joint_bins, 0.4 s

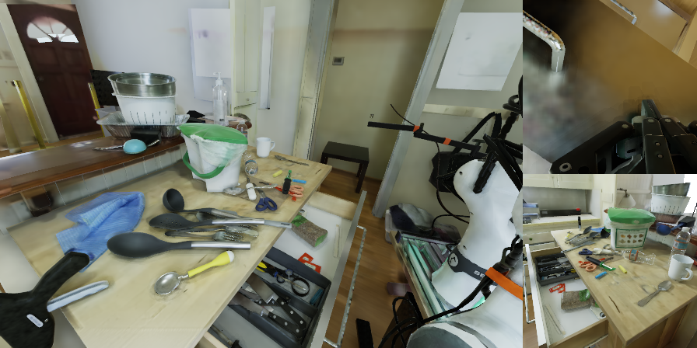R joints 62 31 -9 -130 -73 139 104, 391 331 -126, 59 -33 -73, -10 87 -48, 0. Camera 473 542 440, 22 -87 -44, -96 -27 5

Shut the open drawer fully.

125 143 114 144 106 129 135 0
